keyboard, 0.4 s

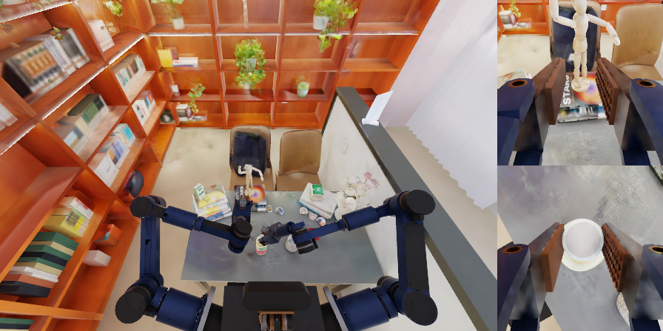R 55 1002 379, -36 91 21, 50 0 86, 29. L -34 873 538, 7 45 89, 100 0 -7, 25. Camera 1256, -1 75 66, 100 2 0

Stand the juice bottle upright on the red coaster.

R> a1 r17 s2 x29 L> x1
